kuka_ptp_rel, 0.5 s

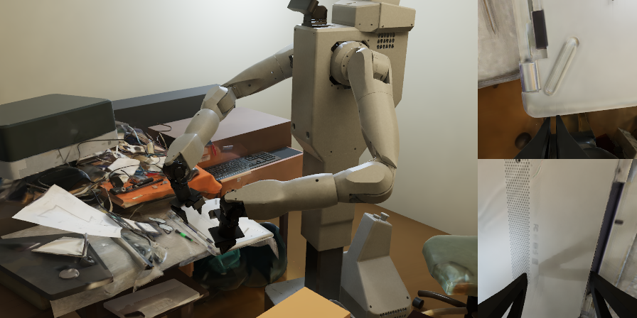R joints -63 -15 93 59 3 -26 82, 575 13 32, -32 -4 -95, 89 32 -31, 63. L joints 20 46 -38 -86 -14 22 68, 540 271 20, 4 -35 -94, -99 -12 1, 6. Camera 993 1710 896, -31 -89 -34, -94 33 0

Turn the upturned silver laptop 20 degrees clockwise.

R: PTP_REL {A1 0.31, A2 -3.43, A3 0.23, A4 4.81, A5 0.24, A6 -1.52, A7 -0.34}
R: GRIP(62.0)
L: PTP_REL {A1 2.14, A2 -1.72, A3 -1.63, A4 1.42, A5 -1.29, A6 -1.44, A7 1.07}
L: GRIP(4.8)
